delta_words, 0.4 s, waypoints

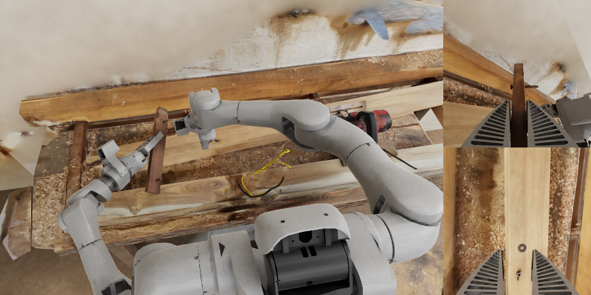R -71 1081 674, -6 97 22, -23 -23 95, 50. L -227 983 629, 48 26 84, 67 -72 -16, 27. Camera 1203, 0 86 51, 100 0 0

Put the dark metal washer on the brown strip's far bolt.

R left 1 down 40 away 2 tipaway 0 open 2 L up 1 tipaway 0 close 27
